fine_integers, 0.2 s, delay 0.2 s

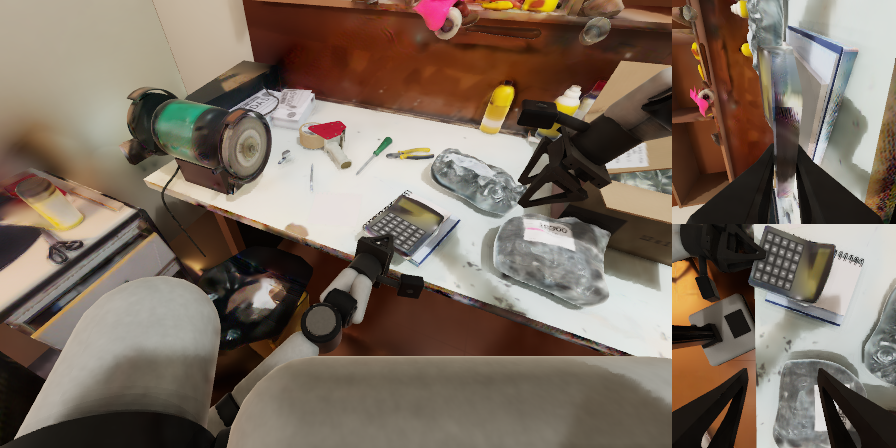R 418 -251 233, 18 38 -91, 91 -42 0, 61. L 457 -50 57, 82 -54 -17, -14 10 -98, 18. Base. Camera 63 60 517, 70 0 -72, 0 -100 0
41796,-25116,23256,-24084,-15381,-5366,6135,45666,-5021,5694,-9523,17859,-14910,1779,0,0,0

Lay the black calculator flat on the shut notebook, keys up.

41791,-25120,23246,-24060,-15393,-5334,6244,45621,-5091,3976,-9587,17954,-14836,4024,6,9,5
